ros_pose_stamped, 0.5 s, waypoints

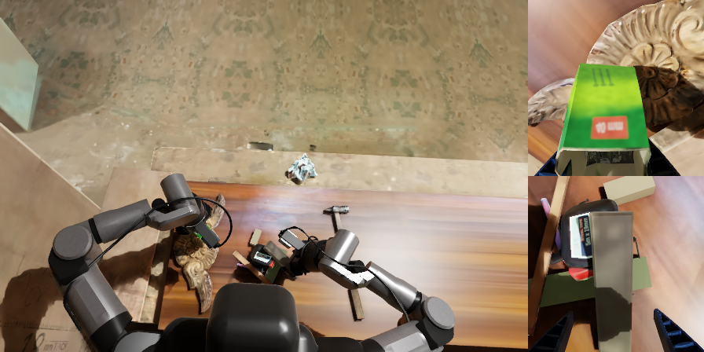R 304 -129 119, 12 41 -91, 84 -53 -13, 65. L 388 180 162, 3 -3 -100, -74 67 -5, 46. Camera 53 -37 1326, 41 1 -91, 6 -100 2
right_pose: {position: {x: 0.3037, y: -0.1291, z: 0.1188}, orientation: {x: -0.860, y: -0.462, z: -0.152, w: 0.156}}
right_gripper: {position: 0.0645}
left_pose: {position: {x: 0.3881, y: 0.1805, z: 0.1620}, orientation: {x: -0.407, y: 0.913, z: -0.023, w: 0.008}}
left_gripper: {position: 0.0461}

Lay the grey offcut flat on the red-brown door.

right_pose: {position: {x: 0.3054, y: -0.1284, z: 0.1205}, orientation: {x: -0.860, y: -0.461, z: -0.154, w: 0.158}}
right_gripper: {position: 0.0515}
left_pose: {position: {x: 0.4544, y: 0.0874, z: 0.1620}, orientation: {x: -0.059, y: 0.996, z: -0.037, w: 0.056}}
left_gripper: {position: 0.0421}
